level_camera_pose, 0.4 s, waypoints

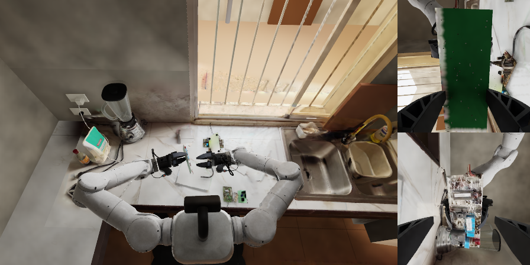R 4 1063 512, -99 0 -13, 0 -100 -1, 85. L -70 1059 535, 94 7 34, -8 100 2, 62. Camera 1229, 1 83 55, 100 -1 0
R501766378401500487500400499085 L483765384594507534492600502062

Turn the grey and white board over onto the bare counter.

R499765380401494487506400499085 L481764383594501535498600502031
